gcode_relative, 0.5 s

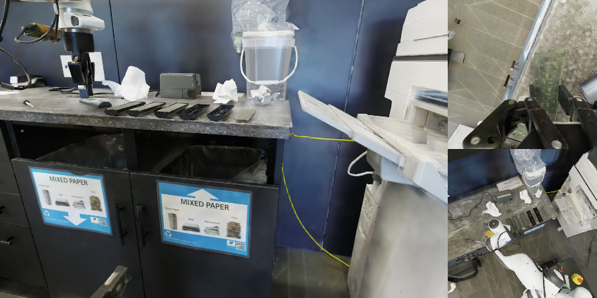R 688 289 55, -2 3 -100, 94 35 -1, 36. Camera 26 -262 149, 92 19 -33, 20 -98 1

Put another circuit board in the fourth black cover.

G91 G1 X5.5 Y-71.8 Z0.1 A0.5 B0.2 C14.0 S0.3
